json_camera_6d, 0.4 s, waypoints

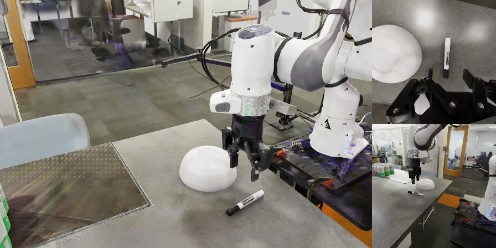R 144 117 796, 2 89 45, 62 35 -71, 66. Camera 582, 0 -88 -47
{"arm": {"position": [0.144, 0.117, 0.796], "rotation": [0.787, -0.293, 0.543, 0.616, 0.347, -0.707], "gripper": 0.066}}

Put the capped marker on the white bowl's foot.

{"arm": {"position": [0.152, 0.135, 0.801], "rotation": [0.786, -0.292, 0.545, 0.618, 0.374, -0.692], "gripper": 0.067}}
